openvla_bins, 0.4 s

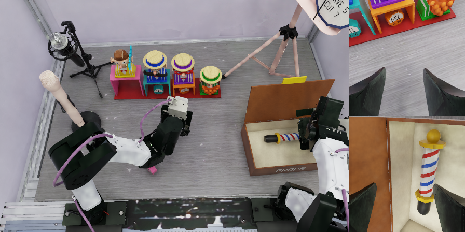R 431 35 933, 37 -9 92, 14 99 4, 77. L 18 -4 991, 28 -67 69, 96 26 -13, 50. Camera 957, -4 -49 -87

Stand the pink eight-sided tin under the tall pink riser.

128 128 128 128 128 128 228 106 161 110 108 130 159 146
